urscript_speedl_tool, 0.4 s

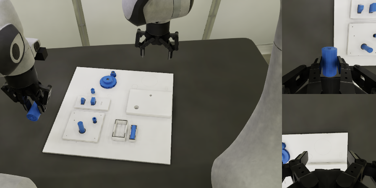R 52 586 717, 0 100 0, 99 0 -13, 83. L -307 580 480, 0 100 -4, 99 -1 -11, 30. Camera 702, 0 74 67, 100 0 0

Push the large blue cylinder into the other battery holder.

speedl(in_tool([-0.001, 0.014, -0.006, 0.00, 0.00, 0.00]), a=5) # right
rq_move(6) # right
speedl(in_tool([0.001, 0.119, 0.000, 0.01, -0.05, 0.01]), a=5) # left
rq_move(254) # left
